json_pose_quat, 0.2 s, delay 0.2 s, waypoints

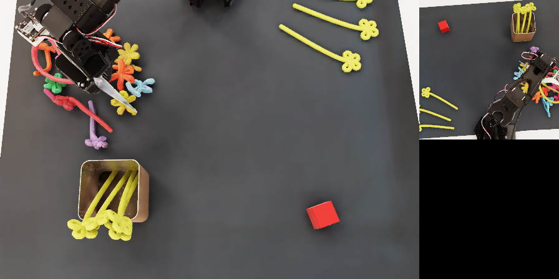R 178 -159 33, -1 1 -100, -79 61 1, 16. Camera 385 14 561, -24 -1 -97, -4 100 0
{"arm": {"position": [0.178, -0.159, 0.033], "rotation": [0.004, 0.440, -0.898, -0.005], "gripper": 0.016}}

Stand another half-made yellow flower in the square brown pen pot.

{"arm": {"position": [0.179, -0.158, 0.051], "rotation": [0.002, 0.439, -0.898, 0.000], "gripper": 0.023}}
